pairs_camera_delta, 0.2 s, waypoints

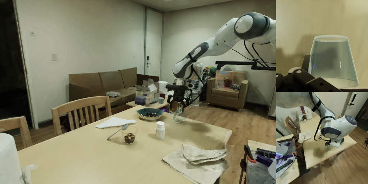R 266 131 1102, -13 99 5, -80 -14 59, 88. Camera 469, 1 -97 -24

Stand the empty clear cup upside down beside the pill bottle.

position x=+6 y=+3 z=-16 rotation rx=+18.4 ry=+4.4 rz=-12.5
